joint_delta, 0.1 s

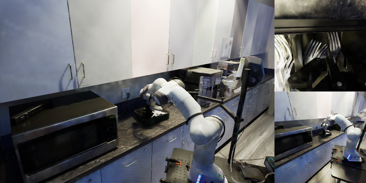R joints -28 54 -33 -80 50 118 -39, 492 -524 219, 22 20 -96, 60 74 29, 23. Camera 111 872 999, 30 -90 -32, -95 -32 0

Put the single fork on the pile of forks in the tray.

R492455467515473431510477
